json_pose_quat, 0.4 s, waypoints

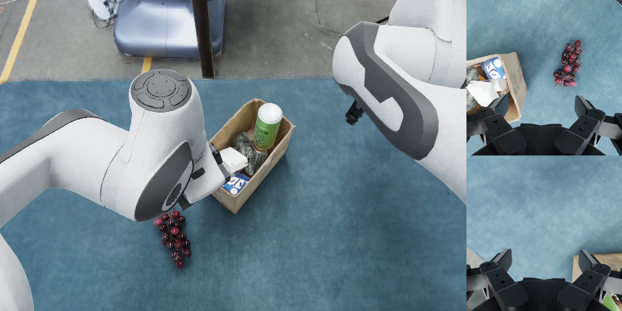R 639 -307 240, -1 0 -100, -76 65 0, 85. L 454 60 230, -2 2 -100, -59 81 3, 85. Camera 243 -35 885, 39 1 -92, 3 -100 0
{"right": {"position": [0.639, -0.307, 0.240], "rotation": [0.003, 0.421, -0.907, 0.000], "gripper": 0.085}, "left": {"position": [0.454, 0.060, 0.230], "rotation": [0.008, 0.311, -0.950, -0.015], "gripper": 0.085}}

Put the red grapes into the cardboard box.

{"right": {"rotation": [0.002, 0.420, -0.907, 0.000]}, "left": {"position": [0.388, 0.116, 0.103], "rotation": [0.001, 0.230, -0.973, 0.000]}}
